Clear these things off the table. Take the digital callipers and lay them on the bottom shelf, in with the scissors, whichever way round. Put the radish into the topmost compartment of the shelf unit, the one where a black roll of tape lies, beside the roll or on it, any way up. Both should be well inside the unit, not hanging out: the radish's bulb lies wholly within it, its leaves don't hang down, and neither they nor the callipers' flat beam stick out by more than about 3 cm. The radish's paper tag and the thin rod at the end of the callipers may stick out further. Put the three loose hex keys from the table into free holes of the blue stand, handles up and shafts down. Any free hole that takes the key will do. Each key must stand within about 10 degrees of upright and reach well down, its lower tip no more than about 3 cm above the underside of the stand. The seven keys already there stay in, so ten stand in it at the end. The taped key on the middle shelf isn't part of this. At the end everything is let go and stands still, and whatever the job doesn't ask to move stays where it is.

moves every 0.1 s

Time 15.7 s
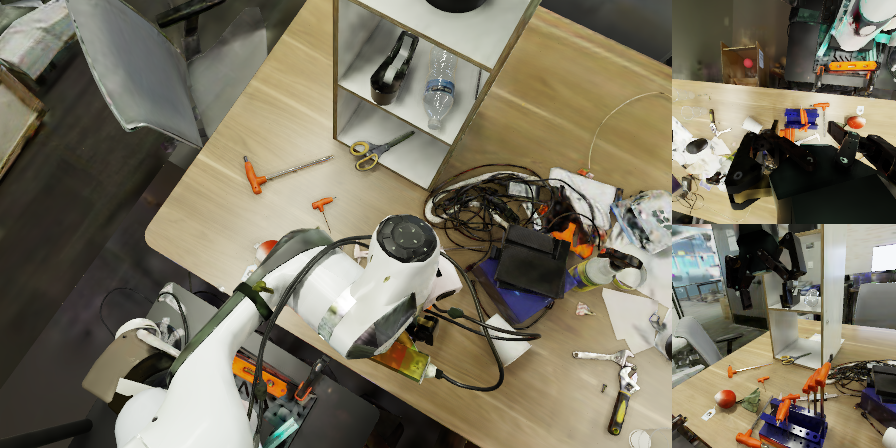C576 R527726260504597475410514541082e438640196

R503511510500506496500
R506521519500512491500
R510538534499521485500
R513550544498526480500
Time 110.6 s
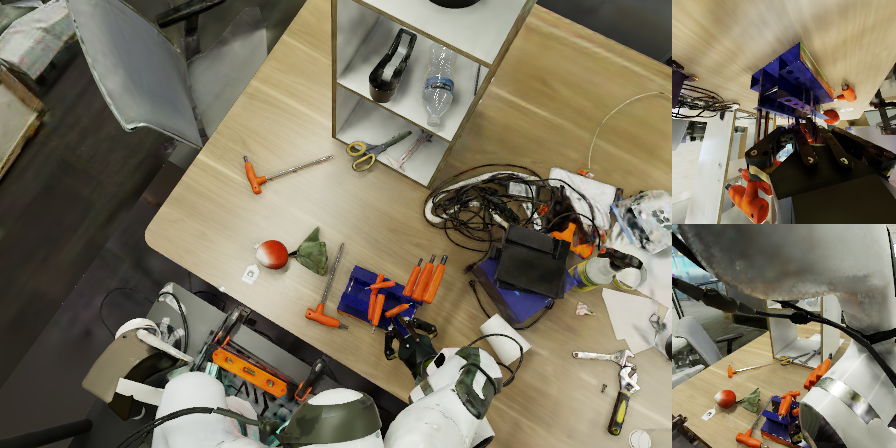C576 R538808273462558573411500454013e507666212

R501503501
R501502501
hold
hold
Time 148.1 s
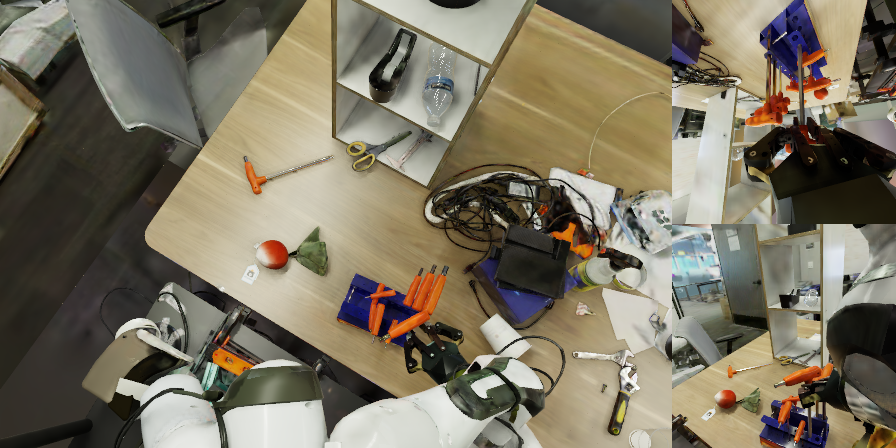C576 R544774267456557570414496449017e488651220

R500497501
R500497501
R500497501
R499497500
R499498500
hold
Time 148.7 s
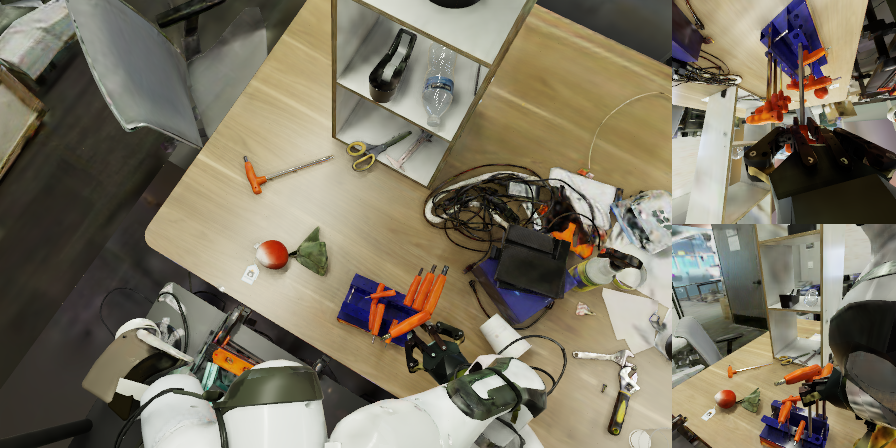C576 R544774268456556570414496449017e488651220

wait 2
R498500500
R498500500
R498500500
R498500500
R498500500
R498500500
R498500500
R498503499
R498506499
R498508499
R499511499
R499513499
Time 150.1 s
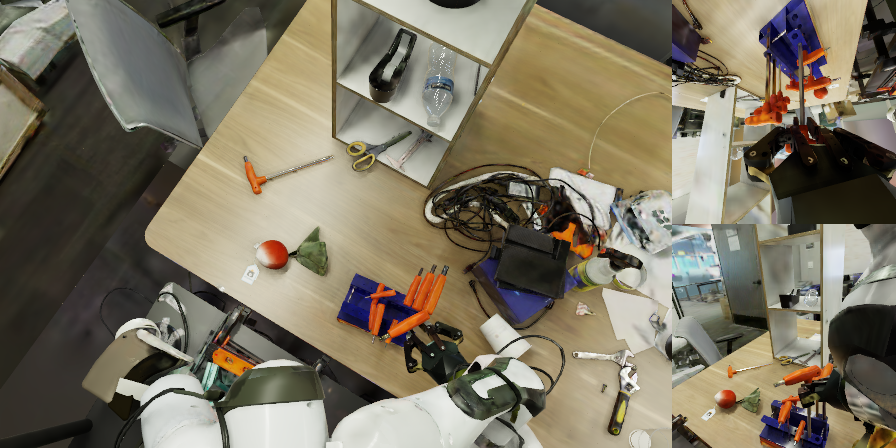C576 R543774268455556570414495449017e489652220

R500513499
R501514500
R501515500
R502516500
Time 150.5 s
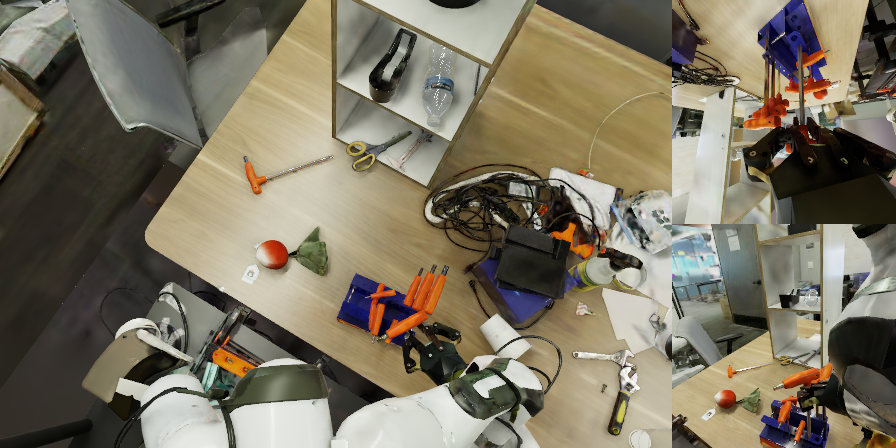C576 R543776267455555570414495449017e490653220

R502517499
R503518499
R504517499
R504517499
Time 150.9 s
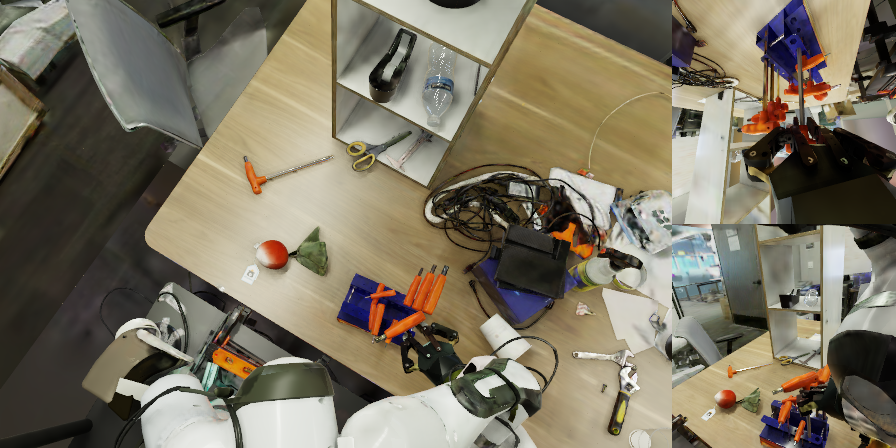C576 R542779267455555570414495449017e492654221

R505518499
R505517499e510507497
R505518499e511507496
R506518498
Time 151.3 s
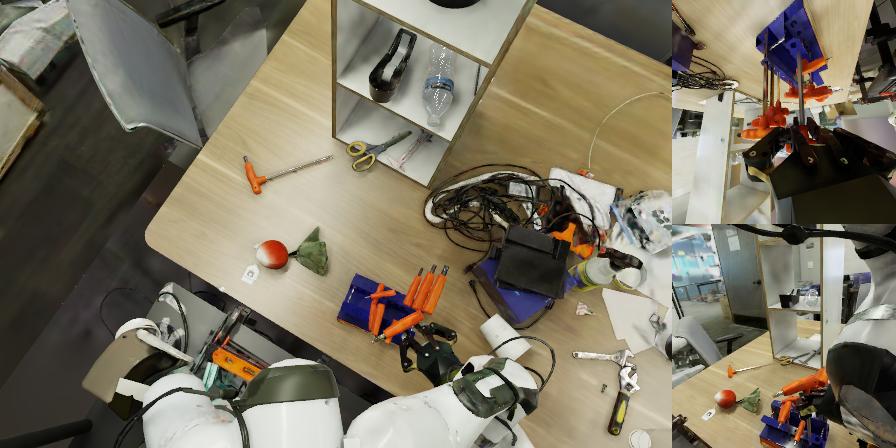C576 R542782268455555571414495449017e493655220

R505517497
R505517497497499499490
R506517498497499499490
R506517498497499499490
